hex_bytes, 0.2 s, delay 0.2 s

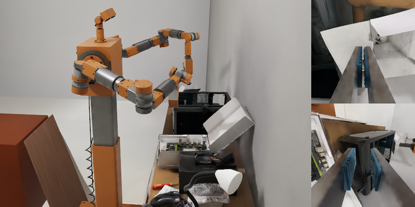R 98 591 1679, 7 70 71, 8 -71 70, 19. L 211 632 2123, 5 100 -5, 2 5 100, 2. Camera 862, 0 34 94, 100 0 0

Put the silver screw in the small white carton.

800800800800800800CB47F88047FC8067FD809FFF
